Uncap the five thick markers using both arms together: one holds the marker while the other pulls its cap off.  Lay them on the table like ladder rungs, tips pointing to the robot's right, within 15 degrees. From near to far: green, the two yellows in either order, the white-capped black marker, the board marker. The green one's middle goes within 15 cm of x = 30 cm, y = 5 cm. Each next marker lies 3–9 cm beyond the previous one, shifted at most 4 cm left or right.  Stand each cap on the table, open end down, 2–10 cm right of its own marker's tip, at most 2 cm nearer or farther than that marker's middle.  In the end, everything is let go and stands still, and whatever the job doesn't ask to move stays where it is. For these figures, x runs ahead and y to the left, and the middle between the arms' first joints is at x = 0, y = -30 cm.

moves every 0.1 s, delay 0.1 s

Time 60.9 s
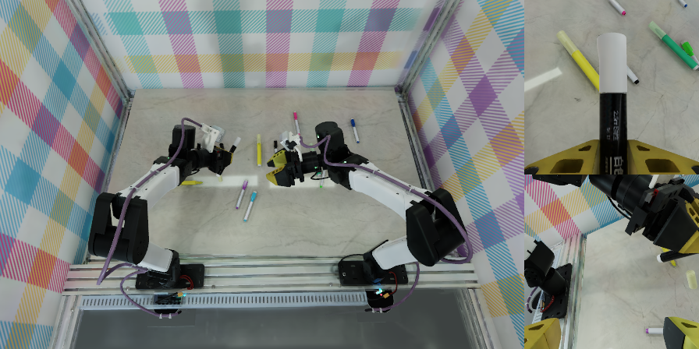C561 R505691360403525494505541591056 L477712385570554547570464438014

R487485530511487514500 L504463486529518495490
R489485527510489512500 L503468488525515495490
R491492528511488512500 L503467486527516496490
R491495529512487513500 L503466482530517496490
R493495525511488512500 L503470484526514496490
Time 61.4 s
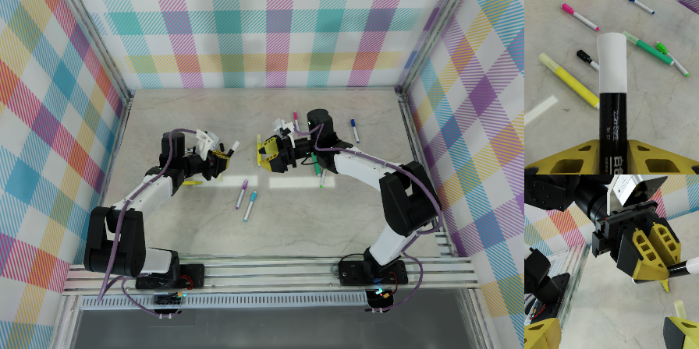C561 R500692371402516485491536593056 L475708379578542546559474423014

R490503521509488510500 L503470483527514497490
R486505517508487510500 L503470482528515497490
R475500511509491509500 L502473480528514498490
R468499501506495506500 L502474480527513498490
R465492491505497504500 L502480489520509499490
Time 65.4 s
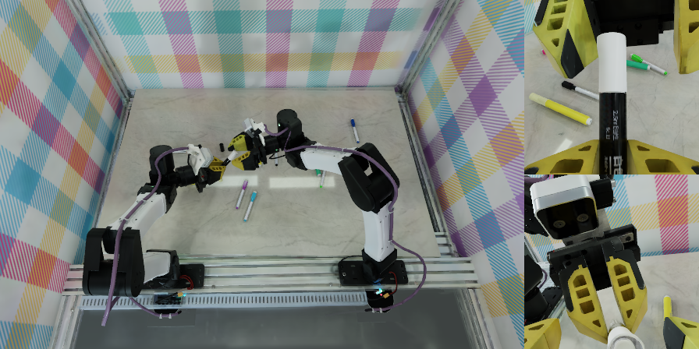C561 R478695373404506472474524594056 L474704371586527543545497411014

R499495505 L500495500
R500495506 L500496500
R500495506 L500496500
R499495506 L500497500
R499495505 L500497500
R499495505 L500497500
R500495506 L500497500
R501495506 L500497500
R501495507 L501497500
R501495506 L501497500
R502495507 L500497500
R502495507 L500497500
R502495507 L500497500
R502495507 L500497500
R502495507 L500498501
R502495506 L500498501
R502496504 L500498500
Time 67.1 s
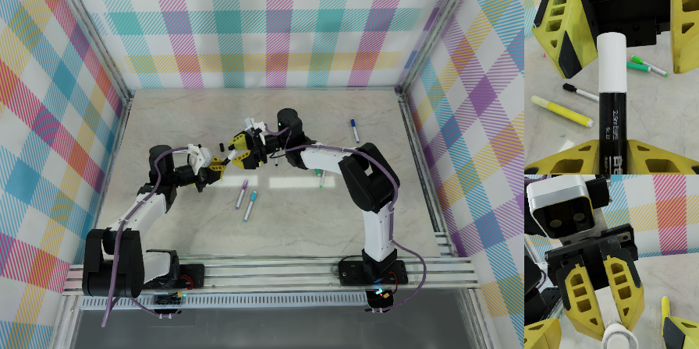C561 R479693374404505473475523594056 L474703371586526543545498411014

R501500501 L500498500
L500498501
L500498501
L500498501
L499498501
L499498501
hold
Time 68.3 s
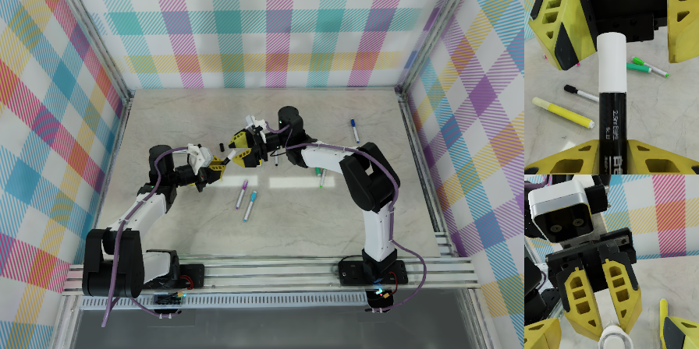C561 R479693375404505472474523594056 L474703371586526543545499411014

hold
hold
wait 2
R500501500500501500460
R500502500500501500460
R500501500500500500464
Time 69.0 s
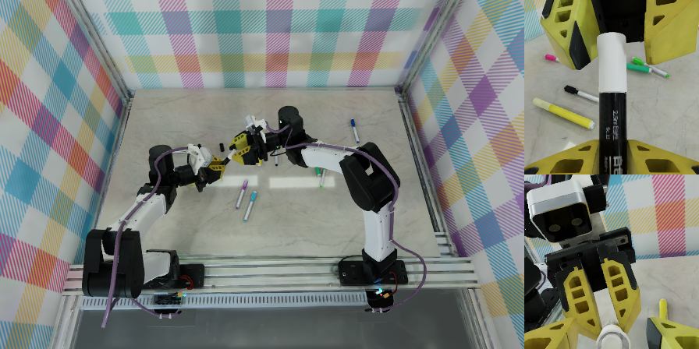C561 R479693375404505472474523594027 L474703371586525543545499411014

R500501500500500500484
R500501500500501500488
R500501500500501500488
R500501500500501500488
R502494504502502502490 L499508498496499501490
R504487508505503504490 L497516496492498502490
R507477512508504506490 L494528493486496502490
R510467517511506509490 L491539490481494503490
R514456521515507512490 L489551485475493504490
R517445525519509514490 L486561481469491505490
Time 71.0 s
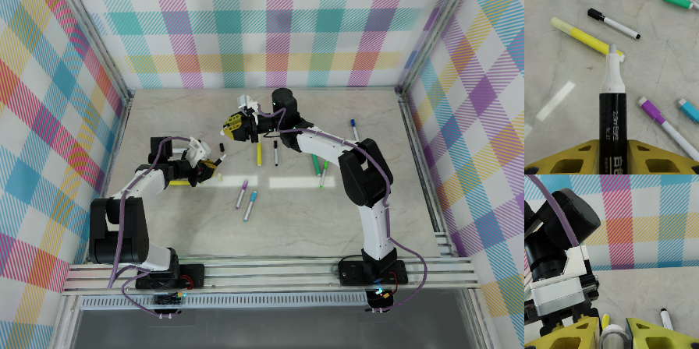C561 R473688392401510492493512599014 L464719380573555540553490416014

R478535517498514484490 L480516512493509514490
R480540514499513481490 L479518508492511514490
R482545513499512479490 L477520506491513514490
R486537510500510482490 L481518504491511511490
R489542506500510480490 L479519501490513511490
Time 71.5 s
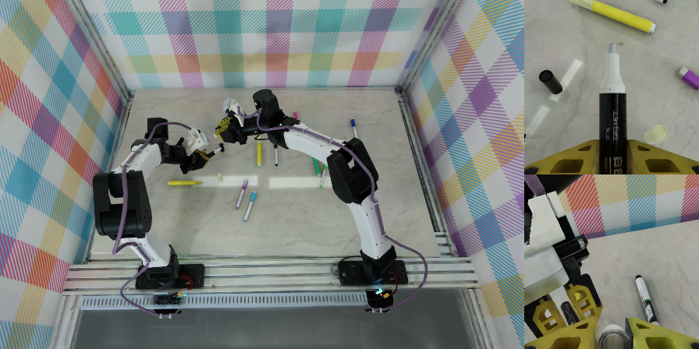C561 R465700399405530505510515598014 L456721390566568533545499411014

R491547504501509477490 L478520498489516512490
R493536503501507482490 L483517497490513509490
R496539499502506480490 L481519493489515508490
R500544497502506477490 L480520488487517508490
R501547497504505474490 L475522491486520508490
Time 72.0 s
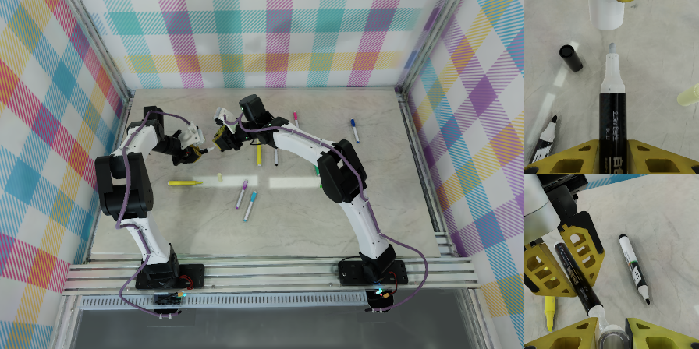C561 R463714400415551511520513597014 L449724395560577522530504405014

R504551494504504471490 L473524488485521507490
R507556492504503473490 L476527481484522505490
R509557492504503475490 L479529477484522503490
R509545494504502482490 L487524475485517501490
R506537497503502488490 L494529475486512500490
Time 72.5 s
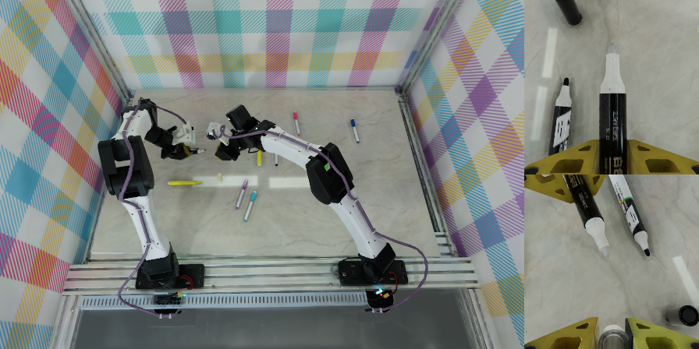C561 R463732399433573514525504597014 L438732399554584506508502400014

R502530499503501494490 L500533477488507499490
R501527499503501497490 L502533480489504498490
R500529498502501497490 L502534481489502497490
R499528498502501498490 L502531483490502498490
R497524499503501499490 L502527485491501498490
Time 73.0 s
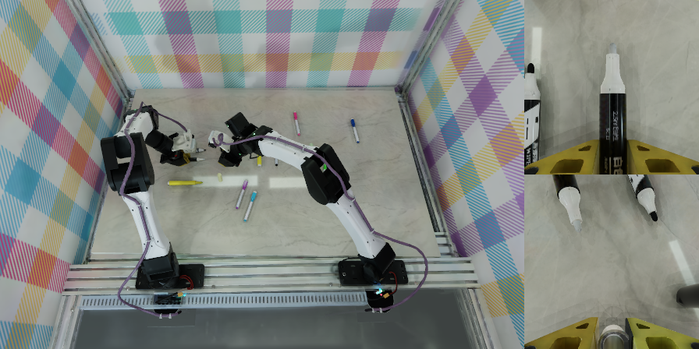C561 R465741398438577515526502597014 L437740397553585499501499400014

R499522498502501498490 L502524485491501498490
R500521497 L502523485491501498490
R501523495501501497490 L501524483490501498490
R504526494500501495490 L500525481489501499490
R505526493499501494523 L500522481488501499519
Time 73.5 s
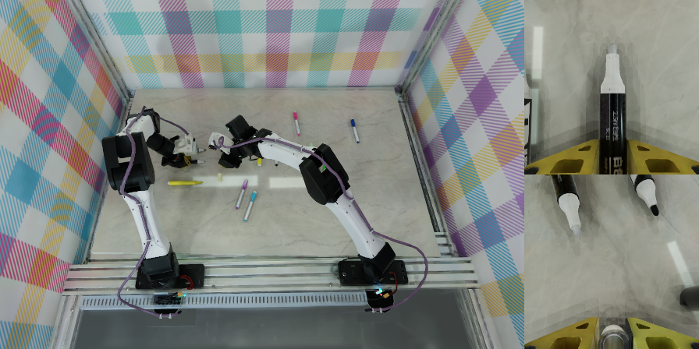C561 R465742399437576516526501597014 L437743397553585500501500400014

R505526493499501494523 L501519482489501499520
R505526492499501494519 L501516483489501498516
R504521493499500495500 L502515483490501498500
R503517493499500496500 L502515483489501498500
R503515493500500496500 L502515483489500498500
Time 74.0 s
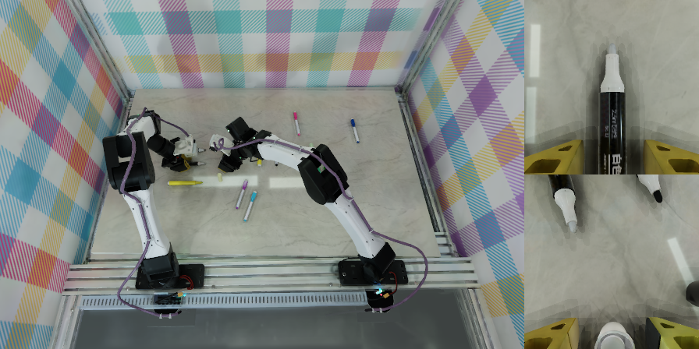C561 R465745399439578515526501596036 L437744397552585499500499400032

R502500495501500498500 L500493485491500497500
R500484496502500501500 L499472487493500496500
R504479496 L496458486493500496500
R508473496501501500500 L495447486493500496500
R511468495 L495442483493500496500
R509466495 L500455480492501496500
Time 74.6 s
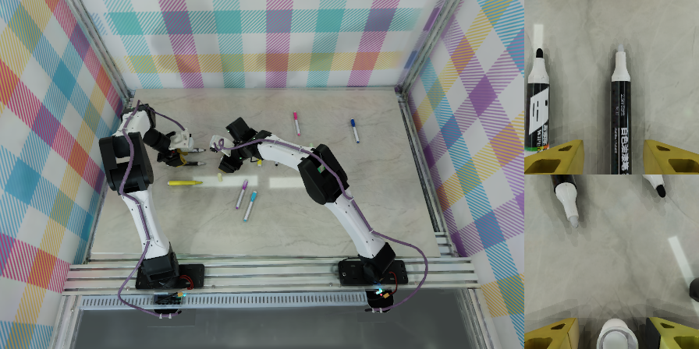C561 R466745398440579514526502597036 L434734399552586501501501400032

R509454499502500503500 L511459479487498498500
R509445502502500504500 L522462479483494501500
R511437500501500504520 L527469485480488505515
R509429498501500504520 L531478488478484509515
R504428490502500507511 L530489494479480512508
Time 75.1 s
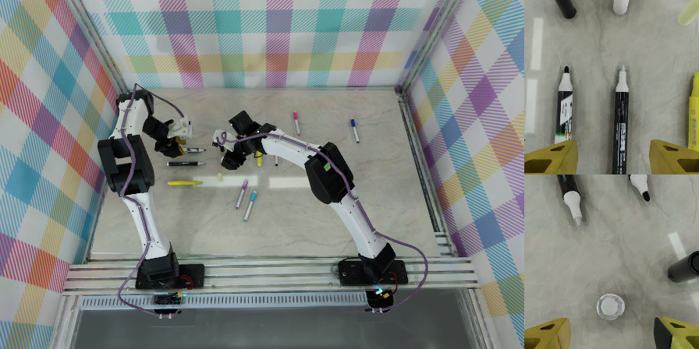C561 R470737398441579514527503596051 L437723400549587499506496400043

R501432482501500510500 L525497500481476514500
R502439470499499511500 L522502500482474514500
R504448461497499510500 L520506500483474514500
R501461468497499509500 L513509498486479511500
R501460467498499511500 L513509500488479511500
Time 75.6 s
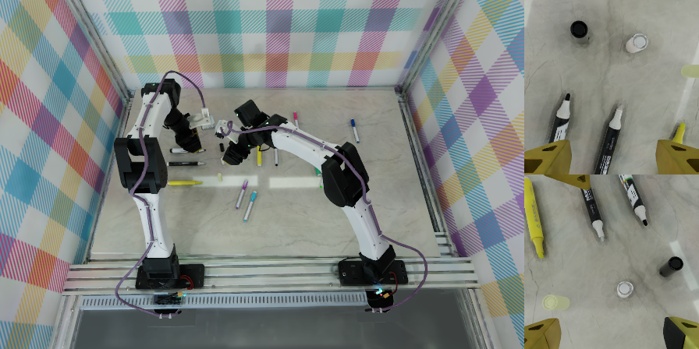C561 R474719391436576514527505596056 L450720402534594499533487407046

R503457465498500513500 L515510501489477512500
R504461470498500512500 L513509501491481510500
R504455469499500514500 L517510502492480510500
R505454467499500515500 L518510503493477510500
R505463468498499512500 L513510503494480509500
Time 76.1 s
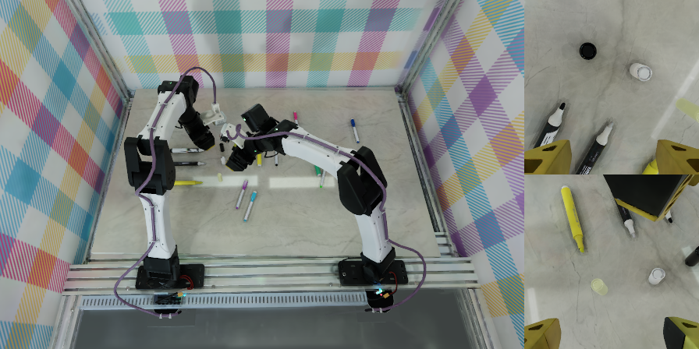C561 R477713383432572511527511596056 L457720403525597501552488416046

R506463466498499513500 L517509504495479509500
R508464464498499514500 L518509505496477510500
R509472467498499512500 L514509505496481509500
R510470465498499513500 L517510504498480509500
R511470464498498514500 L519511504498477509500
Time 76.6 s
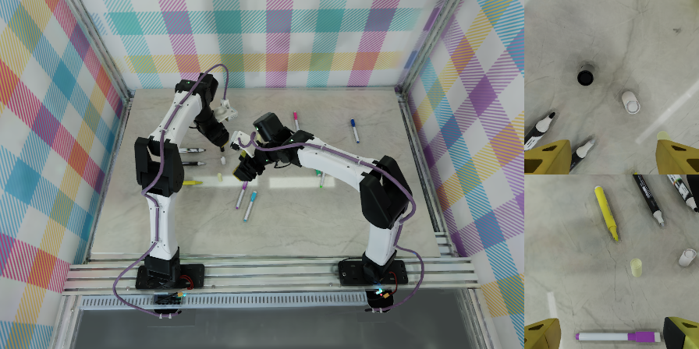C561 R483707371426567508526517595056 L466718405517598507570493429046

R510475467498498512500 L514512503498480508500
R511475466498498513500 L518510505500479507500
R513476463498498514500 L519510506502476507500
R512481467498498512500 L514510506501479506500
R513480465498498512500 L518510506503479505500
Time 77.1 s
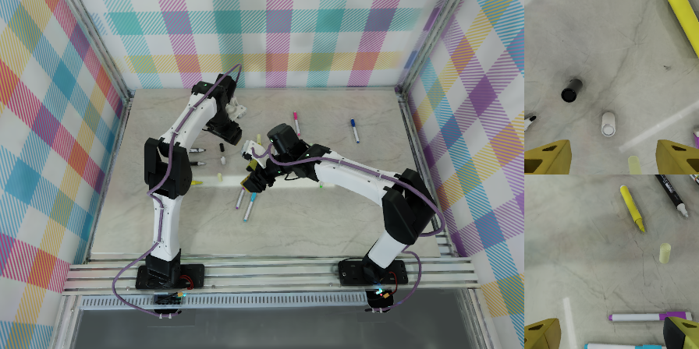C561 R491705358421562504524524594056 L476718406509598515586500449046

R514482465498498513500 L520509507504477505500
R513486468498498511500 L516510506503480505500
R514487466497498512500 L520510505504479504500
R515488465497497513500 L522511506506477504500
R513491469498497511500 L516511506505480504500
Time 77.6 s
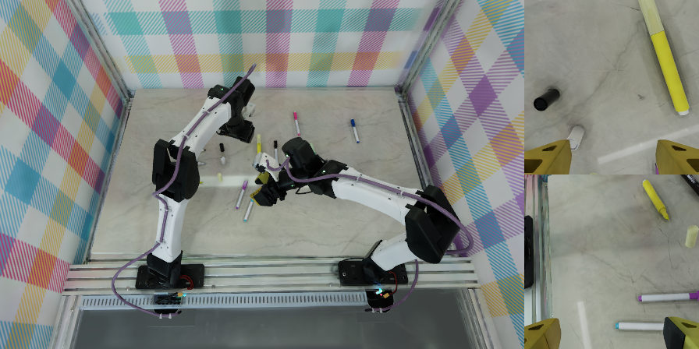C561 R498705347417556501521529593056 L485717406505597524595503469046

R512490470498497511500 L519516503505479503500
R510490473499497511500 L518520502505478503500
R510493474498497510500 L514522501504479504500
R509493477499498509500 L511529500502482504500
R506492481499498509500 L505534501501485504500
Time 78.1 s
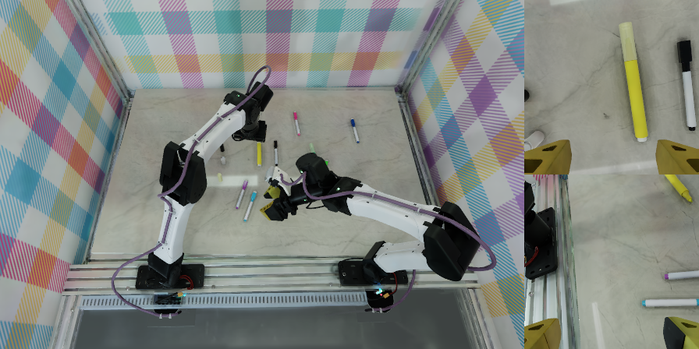C561 R503707339414551498518534592056 L495717406503594534599501489046

R506493482499498508500 L502535502501487505500
R505492483500498508500 L501531502501489505500
R502491486500498507500 L501526502500492505500
R500491490501498506500 L501520502500495504500
R498492494501499505500 L499516503499497503500
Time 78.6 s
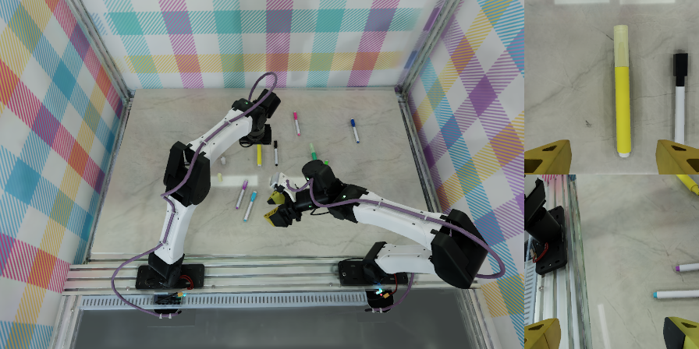C561 R505708336413549497517535592056 L497721406501593537600499499046

R498493496501500504500 L499514503499498502500
R498494497501501504500 L500513502499499501500
R498494498501501504500 L500513502498499500500
R498494498501501504500 L499513500
R498494498502501504500 L499513499497499501500
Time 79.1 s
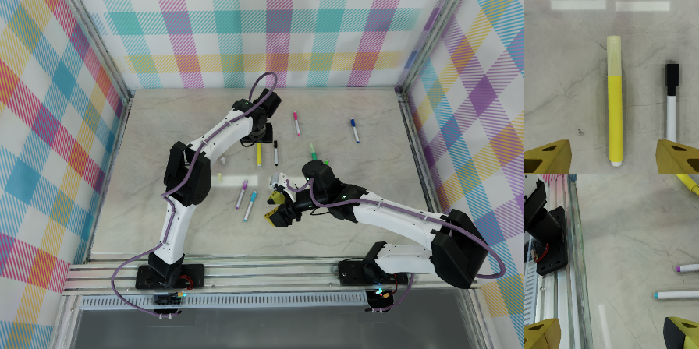C561 R505707336413549497517536592056 L499721408503592539600497500046

R498494498502500504500 L499513498497499502500
R498494498502500504500 L498513497496499502500
R498494497502500504500 L497513497496499502500
R498494497501501504500 L497513497496499502500
R498494498501501504500 L497513497496499502500
R498494498502500504500 L498513497496499502500
R498495497502500504500 L498513497496499502500
R498494497502500504500 L498513497496499502500
R498494497502500504500 L498513497496499502500
R498495497501500503500 L498513497496499502500
R498495497502500503500 L498512497496500502500
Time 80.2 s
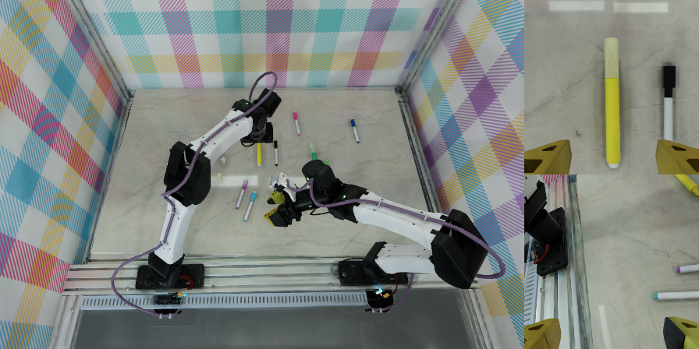C561 R505707336413549497517536592056 L499722408503592539600496500046

R498495497502500503500 L498509497497500502500
R498495497501500503500 L498504497
R498495497501500503500 L498501497
R498495497501500503500 L498501497
R498495497501500503500 L498501498
R498495497501500503500 L498501498
R499495498502501503500 L498500498
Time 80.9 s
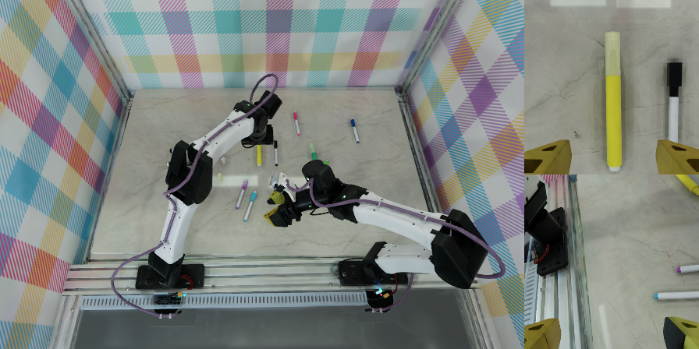C561 R505707335412548497517536592056 L499724408502593538600497500046

R499496498501501503500 L498501498
R501497499 L498500498
R502498500 L498501497
R502498500 L498500497
R502498500 L498501498
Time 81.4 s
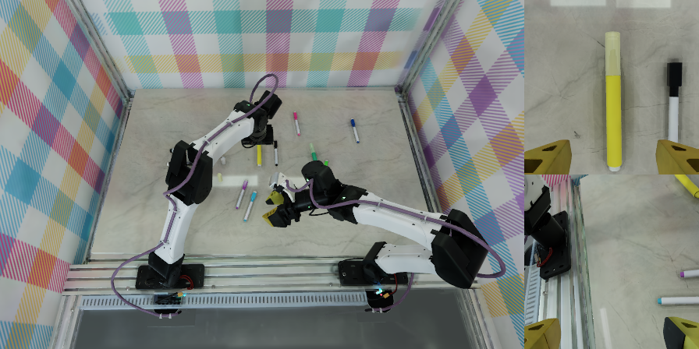C561 R504707335412547497516536592056 L499724408502593538600497500046

R502498500 L501506493501499501500
R502498500 L504511487502499500500
R502498500 L503524487501498501500
R502498500 L505524491503499500500
R502498500 L507518500505499499500
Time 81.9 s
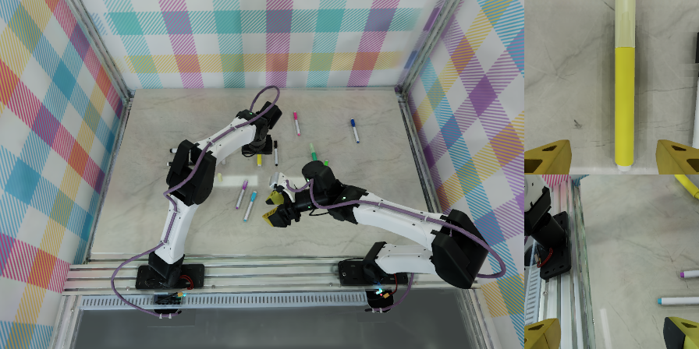C561 R504706335412547497516536592056 L498734403499595532600500501046

L501517509505499499500
L497515516505499499500
L497516516504500500500
L496519512
L495518508
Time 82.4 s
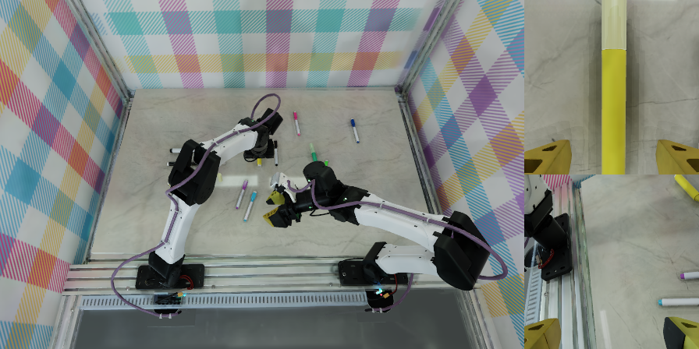C561 R504706335411546497516536592056 L500740404501594535600498502046

L496514507
L496513505
L496513504500502501500
L494515500498502502500
L493516497497502503500
